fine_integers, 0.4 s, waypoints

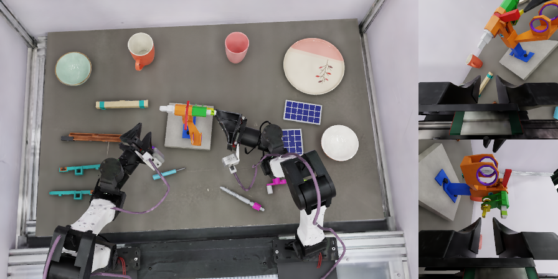R 409 -56 135, 35 94 -1, -2 2 100, 27. L 369 169 145, 81 -57 -14, -49 -54 -68, 38. Camera -14 -11 1441, 26 -1 -97, -5 -100 0
40863,-5561,13476,3466,20325,20021,2712,36899,16905,14509,-17839,14531,-19955,3783

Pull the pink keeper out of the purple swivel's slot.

40862,-5560,13493,3444,20306,20024,2792,34986,17076,11819,-22092,12549,-18766,3878
